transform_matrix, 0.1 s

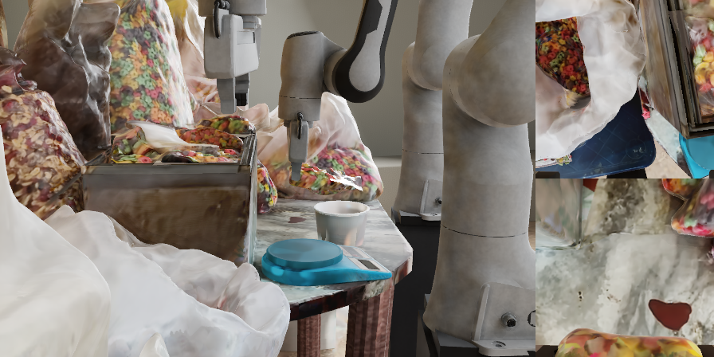R 288 -167 124, 6 0 -100, 10 -99 0, 68. L 332 310 312, -2 -1 -100, -1 -100 1, 78. Camera 184 1150 386, 12 -97 -21, -99 -12 0
right matrix: 0.993 0.101 0.057 0.288 0.101 -0.995 0.001 -0.167 0.056 0.004 -0.998 0.124; gripper: 0.068
left matrix: 1.000 -0.012 -0.019 0.332 -0.012 -1.000 -0.010 0.310 -0.019 0.011 -1.000 0.312; gripper: 0.078

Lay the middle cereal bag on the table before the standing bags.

right matrix: 0.991 0.126 0.038 0.296 0.126 -0.992 0.005 -0.194 0.038 0.000 -0.999 0.096; gripper: 0.066
